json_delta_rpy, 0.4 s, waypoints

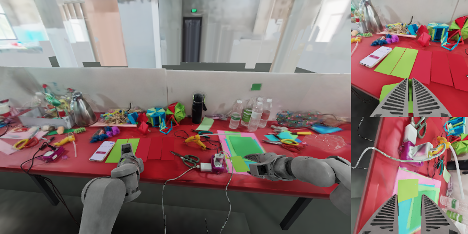R 525 -323 71, 70 11 -71, 70 10 70, 58. L 552 248 74, 77 25 -58, 31 -95 0, 7. Base. Camera 43 26 612, 87 1 -50, 0 -100 -1

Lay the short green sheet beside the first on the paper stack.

{"right": {"position": {"x": 0.1, "y": 0.1, "z": -0.1}, "grip": 0.50}, "left": {"position": {"x": -0.2, "y": 1.8, "z": 75.6}, "rotation": {"roll": 2.9, "pitch": -8.5, "yaw": -7.9}, "grip": 0.00}, "base": {"forward": -0.1, "left": 0.0, "turn_left": 0.0}}
